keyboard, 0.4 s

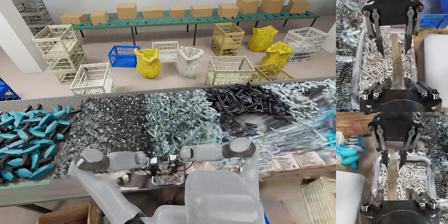R -12 1182 450, -43 90 -5, -14 -1 99, 45. L -67 1189 442, 42 91 3, 7 0 -100, 26. Camera 1264, -1 74 67, 100 1 0

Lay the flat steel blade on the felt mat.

R> d25 r27 L> a9 f1 s1 x26
